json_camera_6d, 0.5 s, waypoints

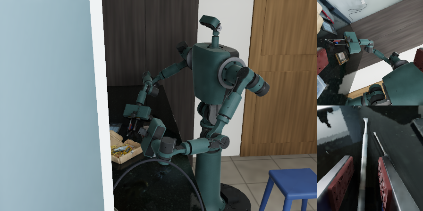R -155 134 2013, -25 88 -41, -94 -12 32, 23. L -54 93 1578, -27 -42 86, 39 -87 -30, 85. Camera 831, 0 -94 -34
{"right": {"position": [-0.155, 0.134, 2.013], "rotation": [-0.231, -0.462, -0.856, -0.941, -0.116, 0.317], "gripper": 0.023}, "left": {"position": [-0.054, 0.093, 1.578], "rotation": [-0.881, -0.253, -0.400, 0.388, -0.870, -0.305], "gripper": 0.085}}

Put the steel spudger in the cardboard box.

{"right": {"position": [-0.156, 0.134, 2.013], "rotation": [-0.229, -0.465, -0.855, -0.941, -0.119, 0.316], "gripper": 0.000}, "left": {"position": [-0.054, 0.093, 1.578], "rotation": [-0.881, -0.253, -0.400, 0.388, -0.870, -0.304], "gripper": 0.086}}
